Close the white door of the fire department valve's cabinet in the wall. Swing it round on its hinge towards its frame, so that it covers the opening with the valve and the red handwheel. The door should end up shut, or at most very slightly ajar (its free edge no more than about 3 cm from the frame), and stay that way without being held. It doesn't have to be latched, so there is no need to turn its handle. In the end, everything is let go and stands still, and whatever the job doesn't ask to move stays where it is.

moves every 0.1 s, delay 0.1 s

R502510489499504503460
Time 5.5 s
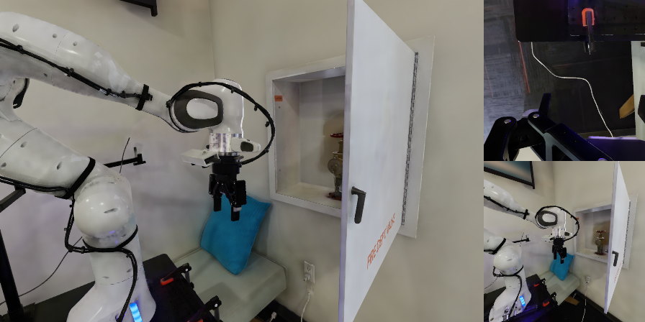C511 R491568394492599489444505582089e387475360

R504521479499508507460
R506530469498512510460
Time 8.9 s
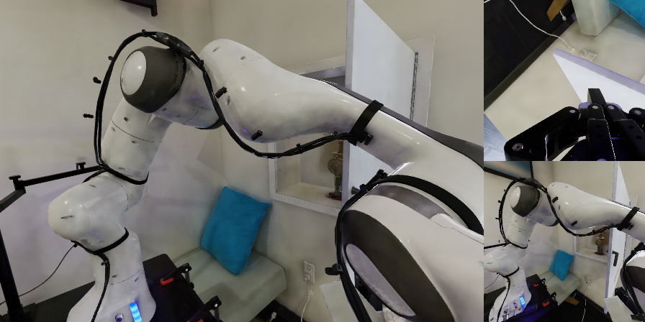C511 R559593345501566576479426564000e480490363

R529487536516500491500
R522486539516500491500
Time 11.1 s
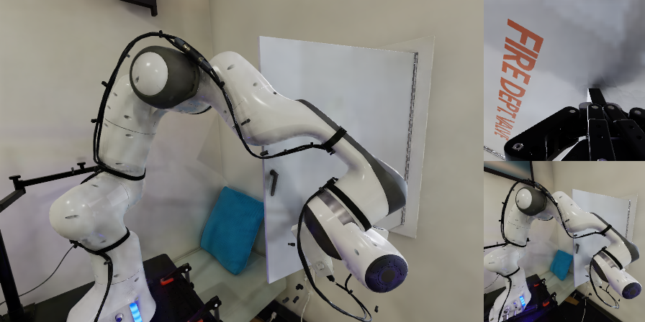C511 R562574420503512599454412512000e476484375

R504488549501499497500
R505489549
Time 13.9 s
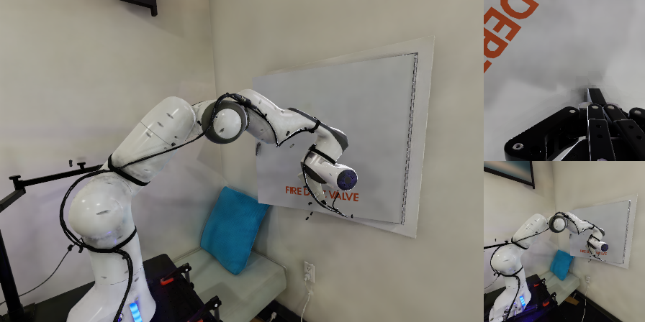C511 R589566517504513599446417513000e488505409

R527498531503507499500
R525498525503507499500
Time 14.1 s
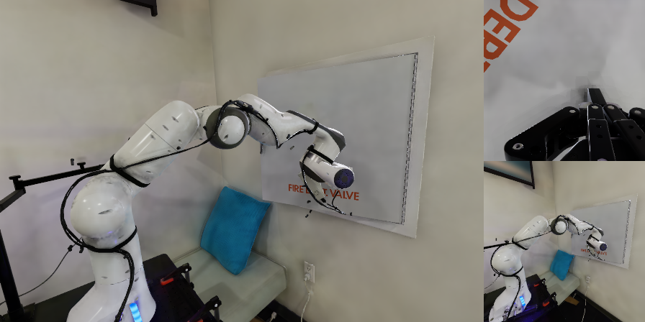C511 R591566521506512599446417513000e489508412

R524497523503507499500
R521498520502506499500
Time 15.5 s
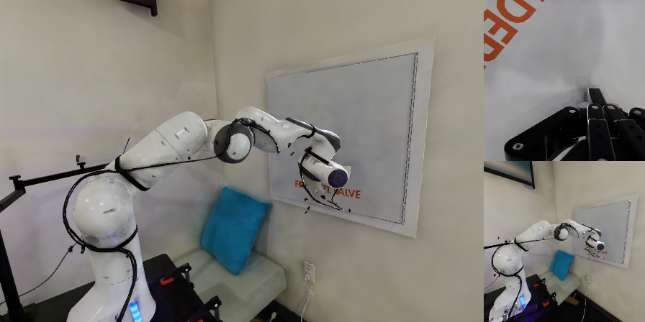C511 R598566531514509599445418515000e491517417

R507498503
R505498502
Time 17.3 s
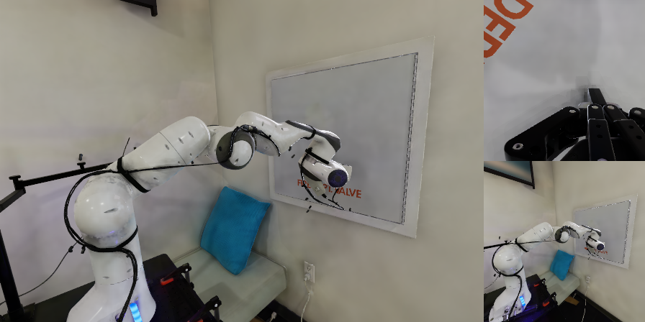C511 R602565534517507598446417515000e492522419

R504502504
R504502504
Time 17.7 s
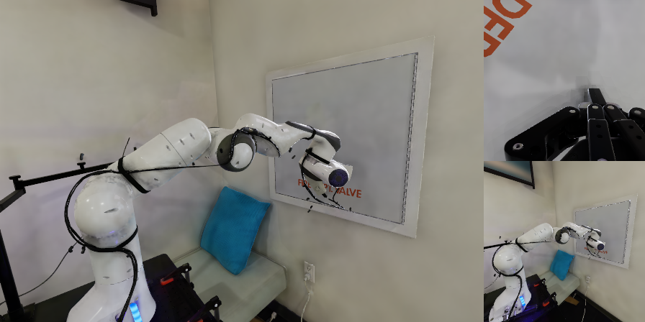C511 R603565534517507598446417515000e492523419

hold
R499500499
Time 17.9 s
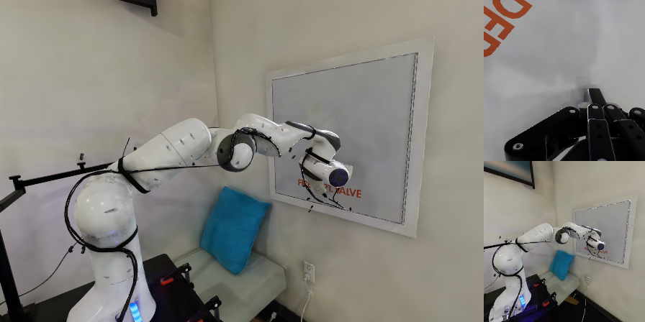C511 R603565534517507598447417515000e492523419

hold
R498500498
R497500497
R496499497
R496499496
R495499495
R494499495
R494499494
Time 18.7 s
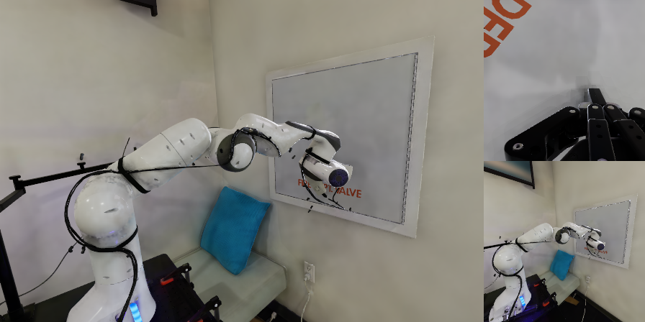C511 R603565534517506598447416515000e492523419

R494499494
R494499494
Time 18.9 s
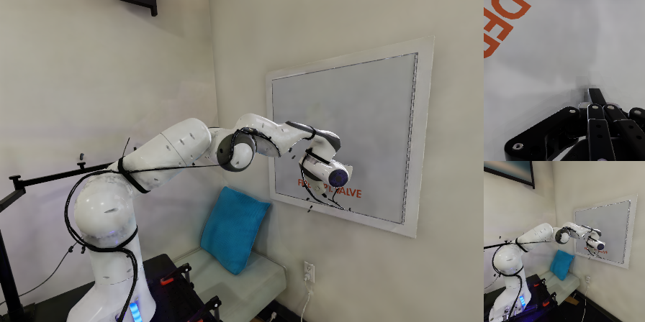C511 R603565534517506598447416514000e492523419

R494499494
R481481482
R469464470
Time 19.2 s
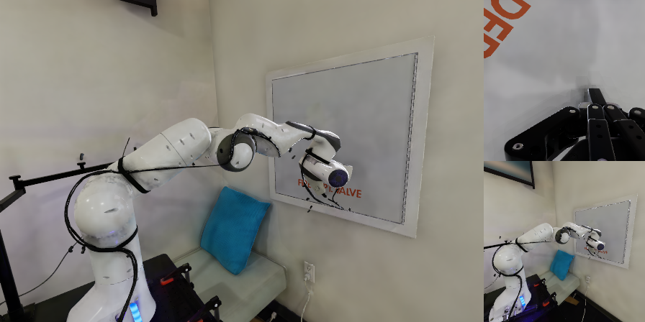C511 R603565534517506598447416514000e492522419

R457449458499499499540
R459457462498499499540
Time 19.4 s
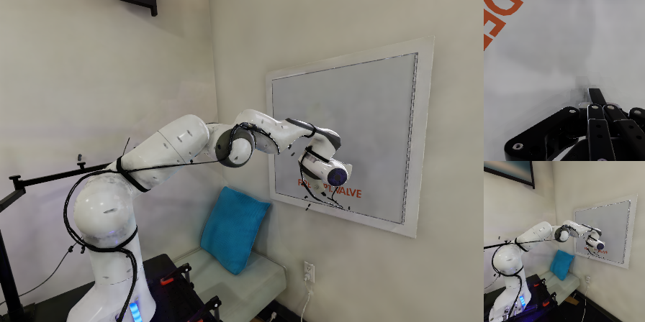C511 R601559531518505598447416514003e490515416

R450455458498498499540
R456473468498497499540
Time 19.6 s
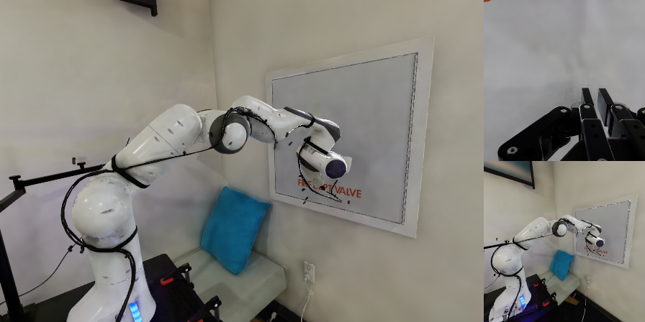C511 R598551527519505598447416515023e487506413

R462487476498497499540
R470497483499497499540
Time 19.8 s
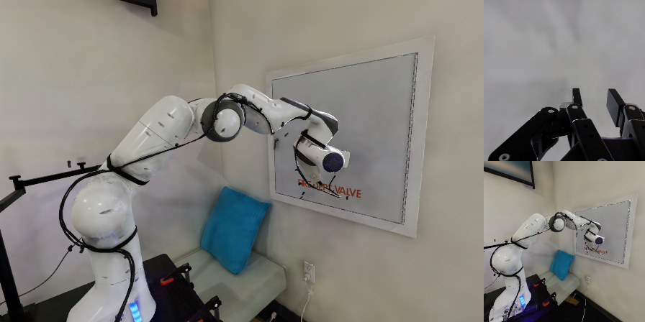C511 R595547524519507598448416516042e484500411

R476502488500497499540
R481502490500497499536
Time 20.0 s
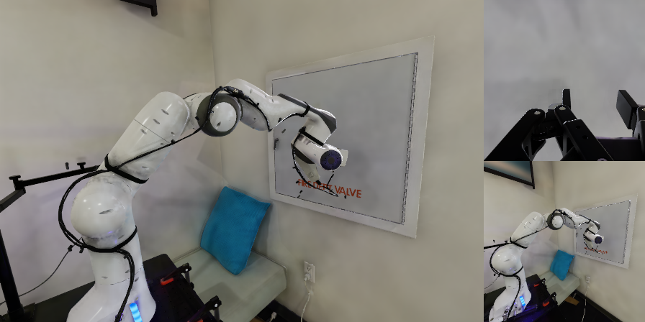C511 R593547523519507598448416516062e483498410

R484500491501498498527
R487499491500498499517
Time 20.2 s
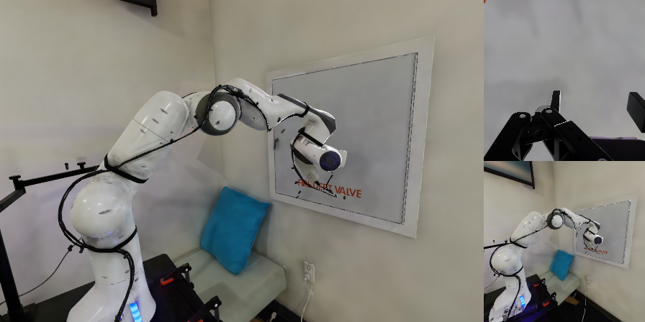C511 R592547522518506598446417515081e482497409

R489503493500499500508
R491506496
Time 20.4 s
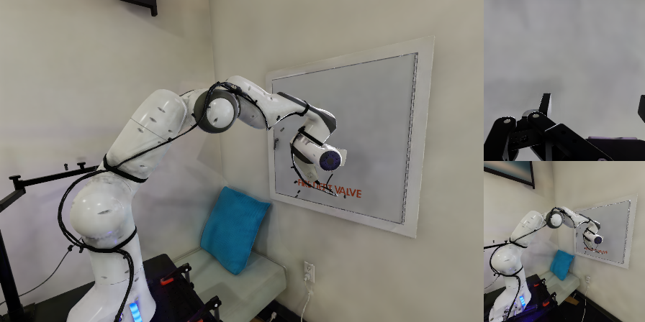C511 R590545521517506598446417514089e482495408

R494508499
R498506501
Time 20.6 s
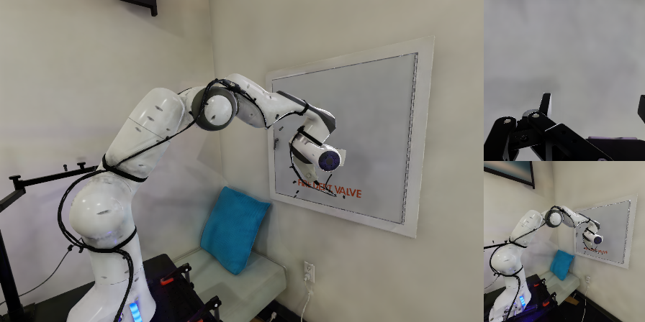C511 R589546520517506598446417515089e481494408

R501503502
R503501502
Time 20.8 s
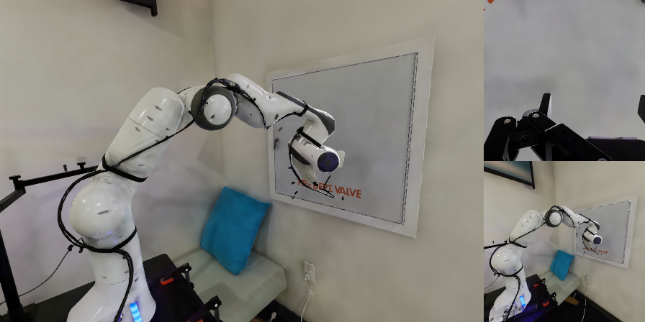C511 R588547520517507598446417515089e481494408

R503500502
R503500502
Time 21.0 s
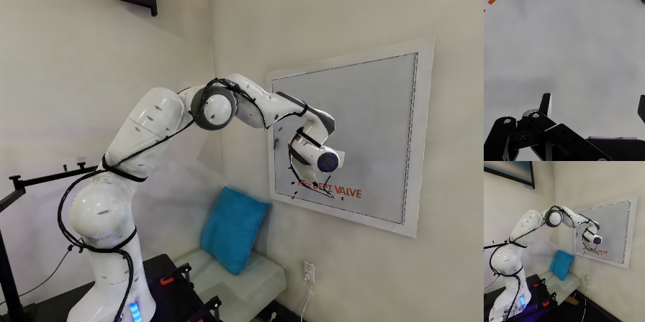C511 R588547520517506598446417515089e481494408

R503500502
R503500502
R503500502
R503500502
R503500502
R503500502
R503501502
R503501501
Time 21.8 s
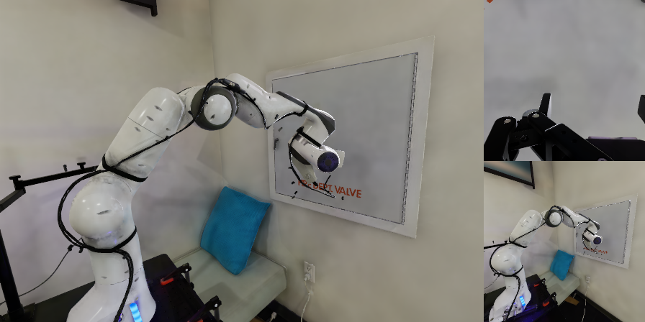C511 R588547520517506598446417514089e481494408

R502502501
R501502501
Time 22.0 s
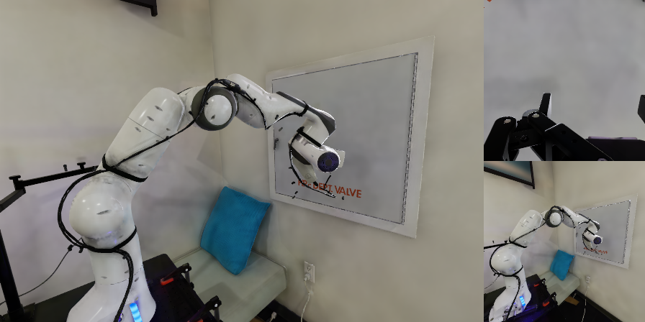C511 R589547520517506598446417514089e481494408

hold
hold
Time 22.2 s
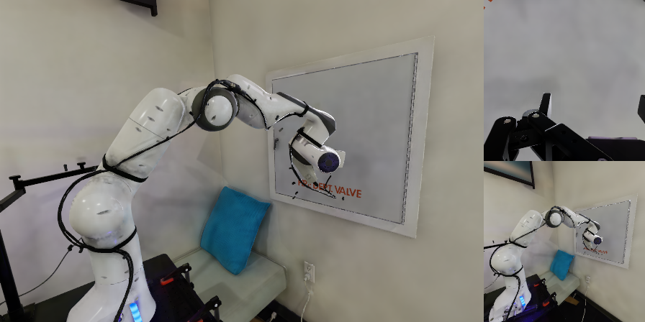C511 R589547521517506598446417514089e481495408

hold
hold
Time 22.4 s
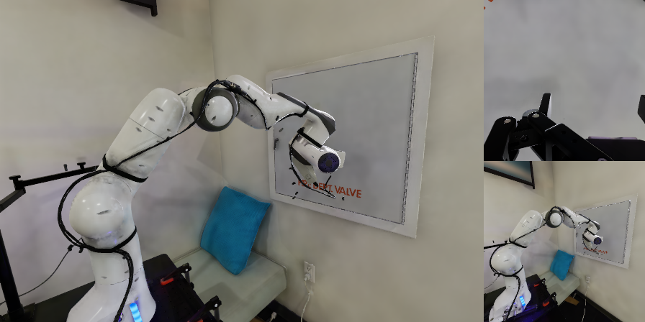C511 R589547521517506598446417514089e481495408

hold
hold
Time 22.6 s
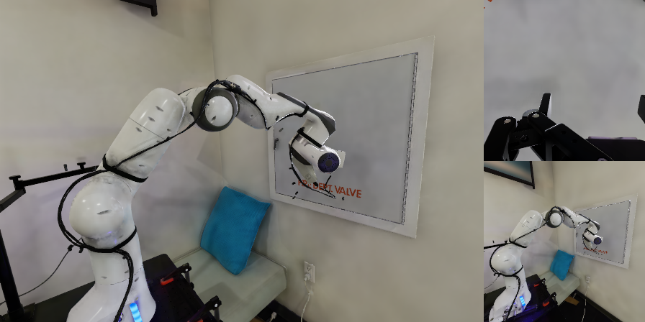C511 R589547521517506598446417514089e481495408

hold
hold
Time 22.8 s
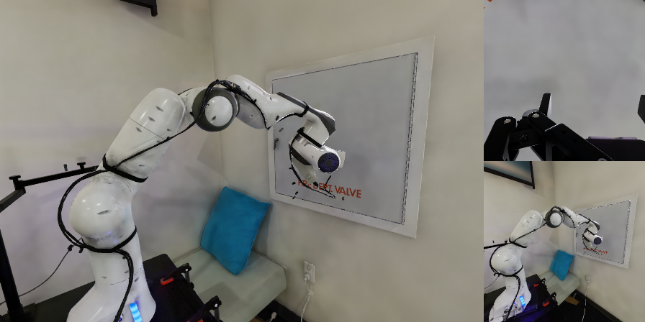C511 R589547521517506598446417514089e481495408

hold
hold
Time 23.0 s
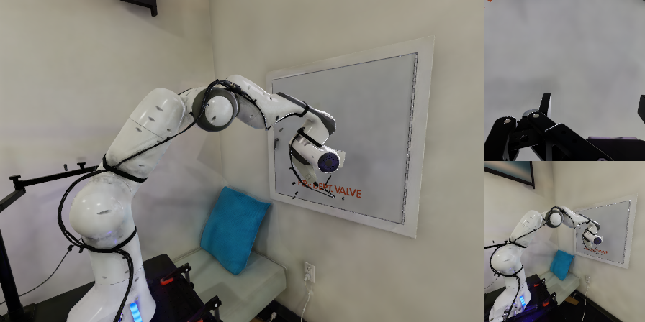C511 R589547521517506598446417514089e481495408

hold
hold
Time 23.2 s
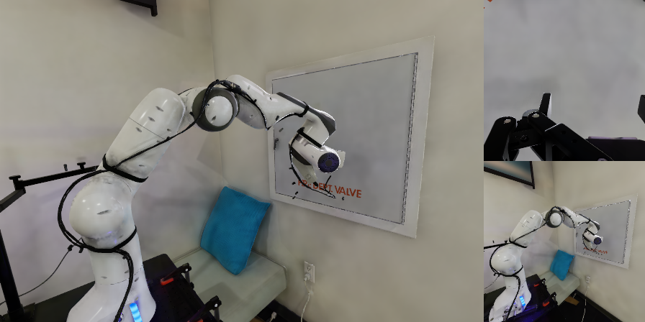C511 R589547521517506598446417514089e481495408

hold
hold
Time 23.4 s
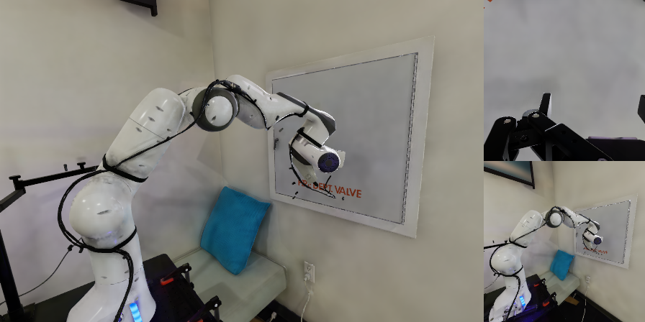C511 R589547521517506598446417514089e481495408

done
